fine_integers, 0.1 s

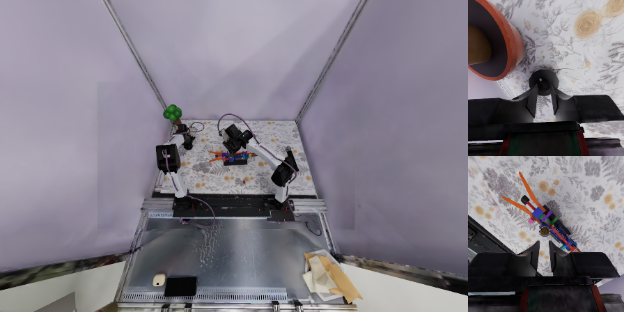R 309 15 197, 35 39 -85, 75 -66 0, 24. L 467 377 38, 50 5 -86, -36 -90 -26, 27. Camera -175 -4 972, 50 0 -87, 1 -100 0
30921,1506,19688,-25776,-11709,-7250,2369,46684,37748,3847,-28170,6316,-7395,2749

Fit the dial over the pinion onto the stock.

30913,1496,19679,-25788,-11714,-7227,2352,46682,37944,3941,-28174,6333,-7425,0
